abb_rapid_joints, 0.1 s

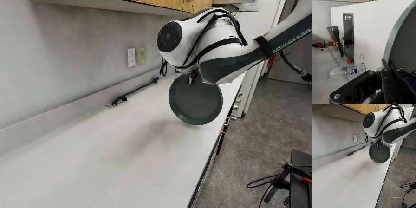R joints 32 21 -20 -105 -58 105 32, 629 -65 446, 11 -88 -46, -9 46 -89, 3. Camera 375 552 633, 54 -70 -47, -78 -62 3
MoveAbsJ [31.8,21.1,-19.7,-105.5,-58.5,104.8,31.8], vmax, fine, tool0;
g_MoveTo 3.3;

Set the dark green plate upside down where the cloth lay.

MoveAbsJ [34.8,29.4,-22.1,-101.7,-67.1,97.2,39.0], vmax, fine, tool0;
g_MoveTo 0.1;
